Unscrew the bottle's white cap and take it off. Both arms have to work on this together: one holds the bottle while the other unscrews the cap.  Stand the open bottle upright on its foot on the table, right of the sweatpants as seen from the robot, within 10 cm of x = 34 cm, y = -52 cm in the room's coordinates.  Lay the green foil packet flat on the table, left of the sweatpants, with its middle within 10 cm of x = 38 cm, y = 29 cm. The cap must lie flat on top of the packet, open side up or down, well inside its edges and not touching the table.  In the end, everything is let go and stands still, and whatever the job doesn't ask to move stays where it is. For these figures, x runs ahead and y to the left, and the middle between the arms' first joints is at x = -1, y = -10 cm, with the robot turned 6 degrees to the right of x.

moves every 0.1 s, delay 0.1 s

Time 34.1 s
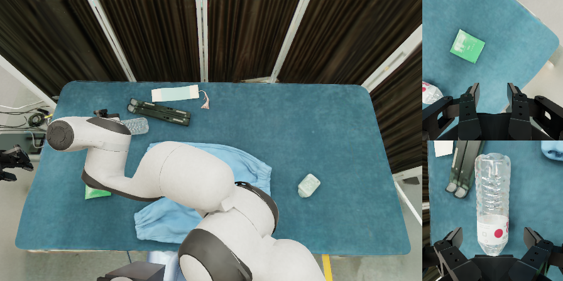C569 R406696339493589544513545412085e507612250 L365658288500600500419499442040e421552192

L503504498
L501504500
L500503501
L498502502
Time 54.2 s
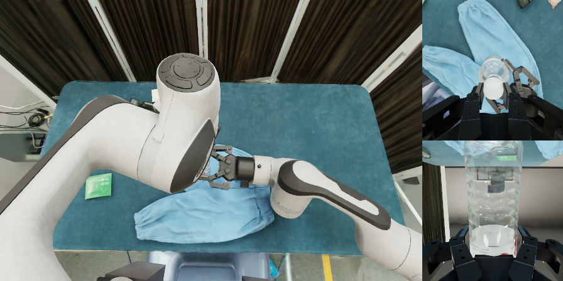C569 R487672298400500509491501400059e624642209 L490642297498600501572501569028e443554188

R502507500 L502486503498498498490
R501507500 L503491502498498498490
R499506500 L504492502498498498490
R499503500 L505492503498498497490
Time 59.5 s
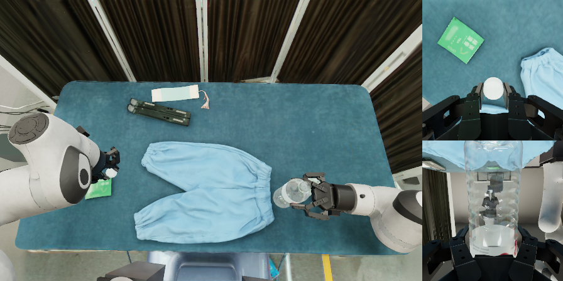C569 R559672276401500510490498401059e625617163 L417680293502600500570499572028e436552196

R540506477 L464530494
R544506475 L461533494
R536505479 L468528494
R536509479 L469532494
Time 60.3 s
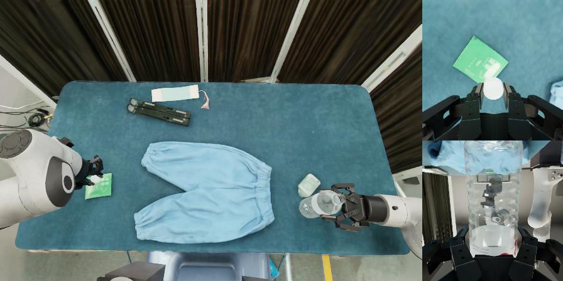C569 R580676268401501510490497401059e624617159 L398696292500600500570500572028e423553212

R527524483503499501490 L480542496
R517517487503499501490 L489530498
R511516491504499501490 L493525500
R508516493504498501490 L495520503
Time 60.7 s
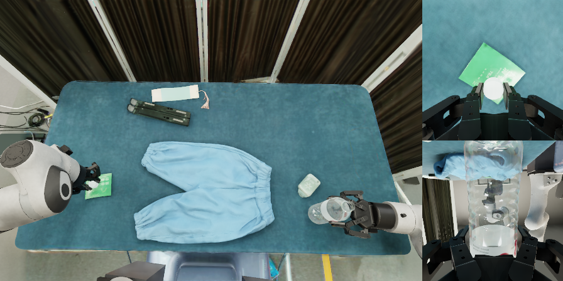C569 R587682264401502511489496401059e625618159 L393706290501600499571500570028e414555220

R507516493504498502490 L495518503
R506515493504498503490 L496517503
R506513493505499503490 L497516502
R504509494505499503490 L499513503
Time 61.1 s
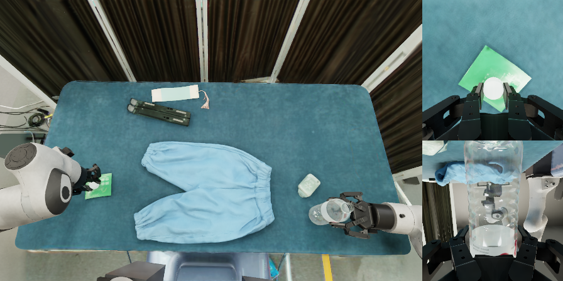C569 R589686264401503510490496401059e625619161 L391710290501600499571500570028e410557224

R503509494505499503490 L500512503
R503509494504499502490 L501511503
R502511494504499502490 L502512503
R502512494504499502490e502514499 L503513503
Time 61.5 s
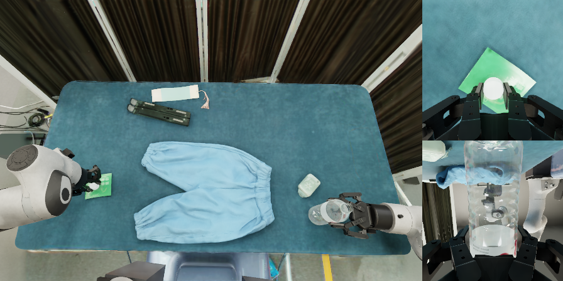C569 R589688264401503510490496401059e626621161 L390713290501600499571500570028e408558226

R502509494505499502490 L504511503
R502506495505499503490 L504508504
R502504495505500503490 L504505504
R502503494504500503490 L504503504
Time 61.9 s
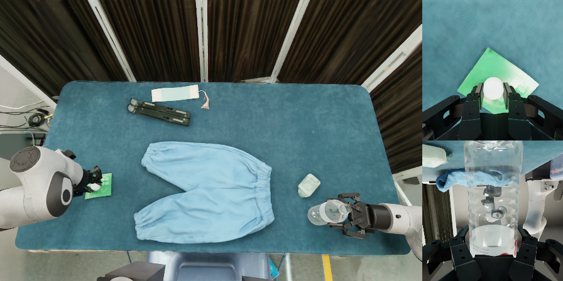C569 R589690264401502510490496401059e626623161 L390715290501600499571500570028e406559228

R502502494504499502490 L503502503
R501502493504499502490 L504502503
R501502494504500502490 L504502502
R501502496 L503502501
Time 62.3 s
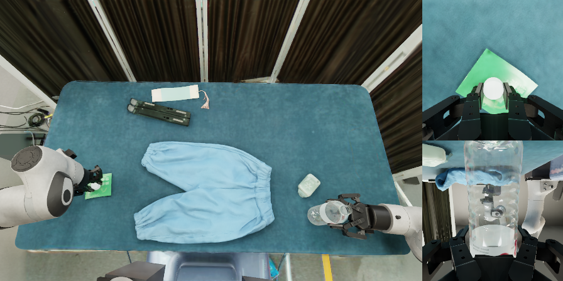C569 R590690263400501510490498400059e626624161 L391715291500600499571501570028e406559229

R500501498 L501502500
hold
hold
hold
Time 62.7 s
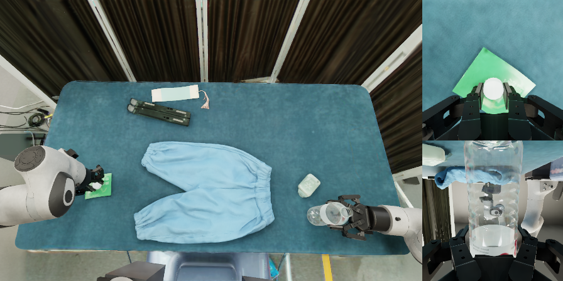C569 R590691263401499510490500401059e626625161 L392715291500600499571501571028e407560229

hold
hold
hold
R500500500499500499525 L500500500500500500533
R500500500499500499525 L500500500500500500533
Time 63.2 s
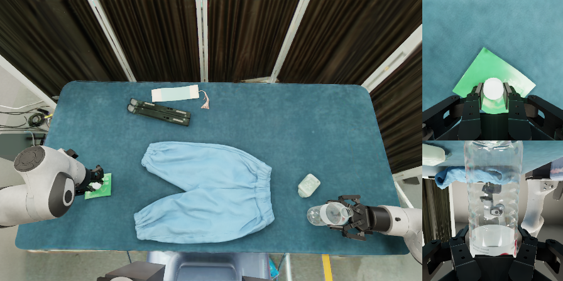C569 R590691263401499510490500401059e626625161 L391715291500600500571501571028e406560229

R500500500499500499525 L500500500500500500533
R500499500499500499518 L500500500500500500525
R500498501499500500506 L500499500500500500512
hold
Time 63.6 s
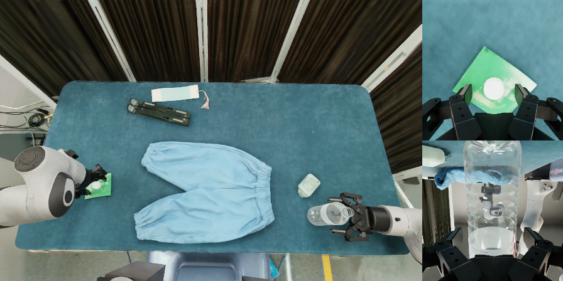C569 R590691262400500510490500400084e626625161 L391716290500600499571501571060e406560229

hold
hold
hold
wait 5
R505499499 L500496500
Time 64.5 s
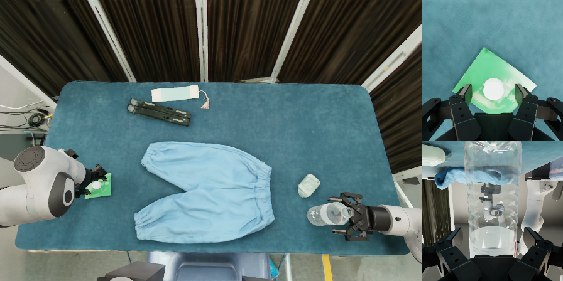C569 R590691262400500510490499400084e626625161 L391715291500600499571501571060e406560229

R510498499 L500493500
R521495498 L500484500
R531491497 L500475499
R541482496 L500461497
R545475496 L499450495
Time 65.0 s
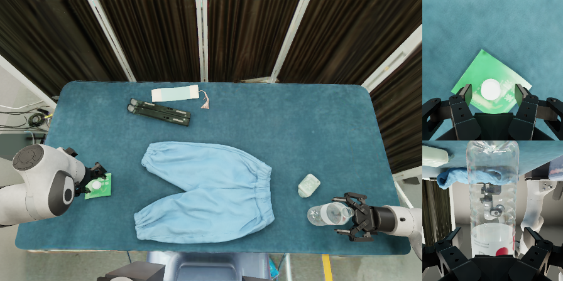C569 R595689262401501510490499401084e626624161 L392712292500600500570500572060e409558226

R542465497 L499441493
R537458497 L500437491
R527456498 L501441490
R519458498 L503448490
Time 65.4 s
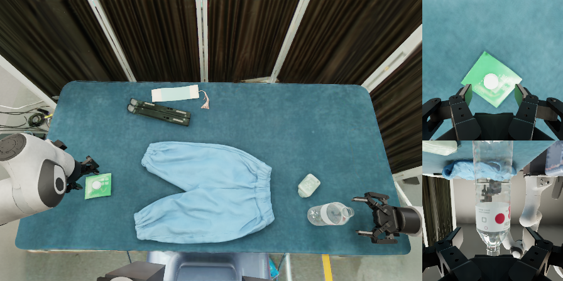C569 R606679261401501510490499401084e626622161 L390696293499600500570501572060e418554216

R511471498 L506465491
R506483498 L509481492500502498500
R504492498 L510493494500502497500
R502496498 L511500493500502496500
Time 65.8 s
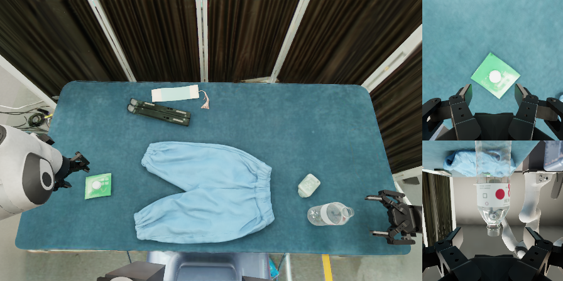C569 R609672261400502510490499400084e625618161 L389687293497600500569502572060e425552207

R502498498 L511501493499502496500
R503499499 L510501493499502497500
R503500499 L508500494499502498500
R502501500 L505499496
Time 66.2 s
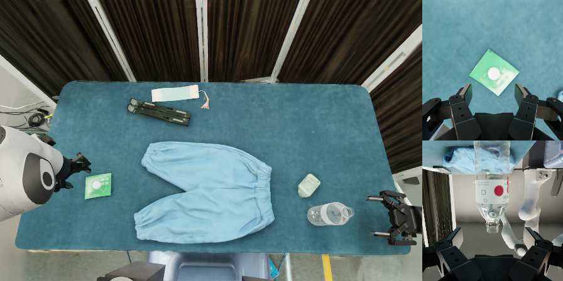C569 R609672260400500510490499400084e625618161 L391688291499600499570501571060e425552207

L502497497
L500497498
L499497499
L499498499
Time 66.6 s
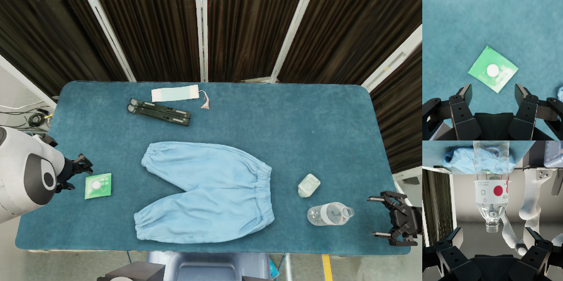C569 R609672260401500510490499401084e625618161 L392688291500600499571501570060e426552206

hold
hold
hold
hold
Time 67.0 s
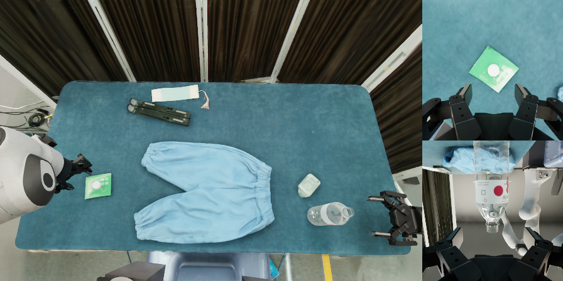C569 R609672260400500510490499400084e625618161 L391687290500600499571501570060e427552206

hold
hold
hold
hold
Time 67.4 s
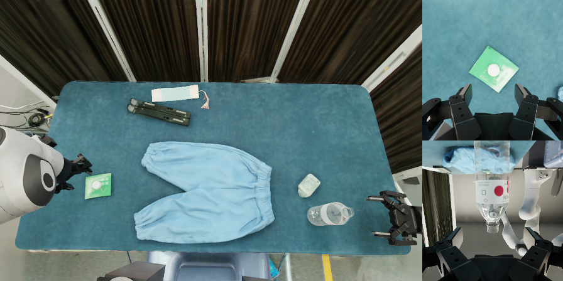C569 R609672261400500510490499400084e625618161 L391687290500600499571501570060e427552206

hold
hold
hold
hold
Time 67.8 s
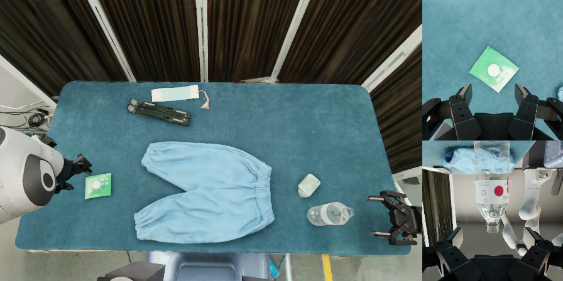C569 R609672261400500510490499400084e625618161 L391687290500600499571501571060e427552206

hold
hold
hold
hold
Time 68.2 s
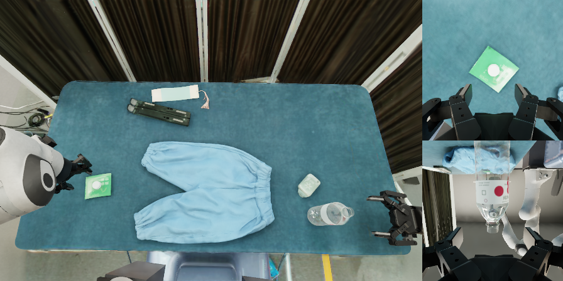C569 R609672261400500510490499400084e625618161 L391687290500600499571501571060e427552206

done
